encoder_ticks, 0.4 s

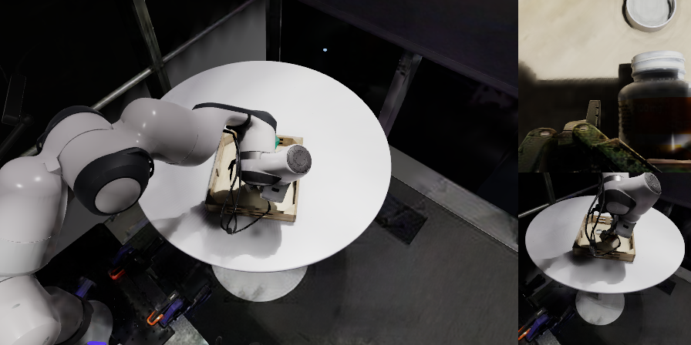R joints -1 41 -10 -102 49 130 57, 650 -28 27, 10 46 -88, 98 -21 0, 75. Camera 198 -454 1017, 40 38 -84, 69 -72 0
2036,2513,1934,885,2603,3527,2701,75

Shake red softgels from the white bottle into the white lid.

2036,2513,1936,885,2603,3530,2701,70
